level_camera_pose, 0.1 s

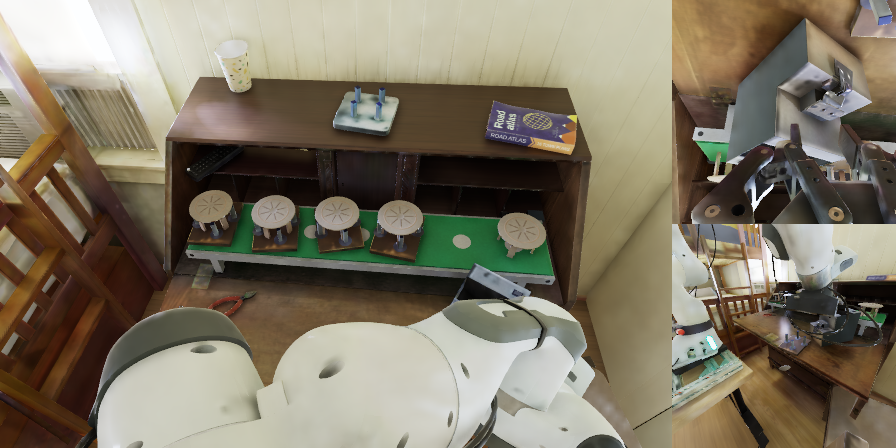R 255 793 330, 0 74 67, -100 1 -2, 39. Camera 947, -3 77 63, 100 4 0
R564698332500574567400501498039

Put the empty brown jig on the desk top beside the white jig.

R556703325491572569401500488040
